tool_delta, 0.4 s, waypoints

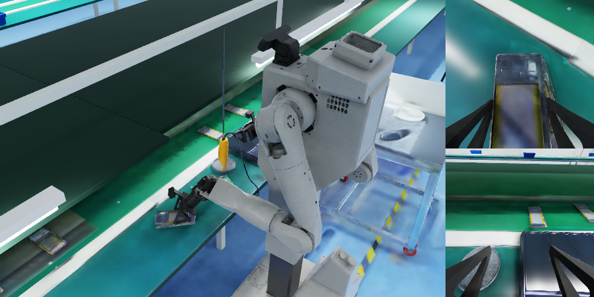R 94 1153 1842, -74 38 56, 60 0 80, 89. L -197 1261 1342, -66 75 -2, -3 0 100, 80. Camera 1316, 0 56 83, 100 0 0

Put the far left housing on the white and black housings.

R500500500500500500499 L498527512509498488458
